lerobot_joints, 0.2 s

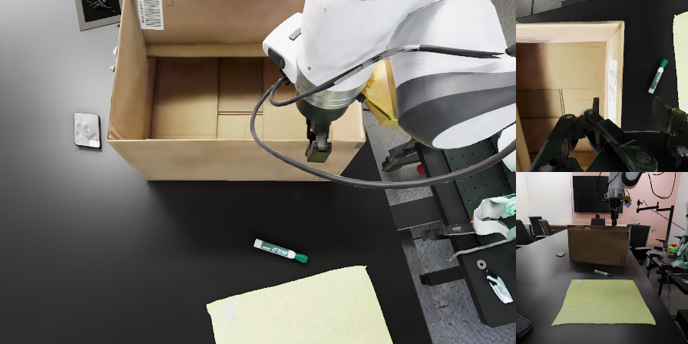R joints -2 -1 -5 -132 0 131 4, 505 -60 299, -1 -1 -100, 20 98 -1, 69. Camera 640 160 876, -6 -29 -96, -98 20 0
{"j1.pos": -2.0, "j2.pos": -0.9, "j3.pos": -5.2, "j4.pos": -131.9, "j5.pos": 0.1, "j6.pos": 131.3, "j7.pos": 4.4, "grip.pos": 81}

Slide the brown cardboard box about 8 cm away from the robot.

{"j1.pos": -2.2, "j2.pos": 0.4, "j3.pos": -5.3, "j4.pos": -133.7, "j5.pos": 0.3, "j6.pos": 134.4, "j7.pos": 3.8, "grip.pos": 67}
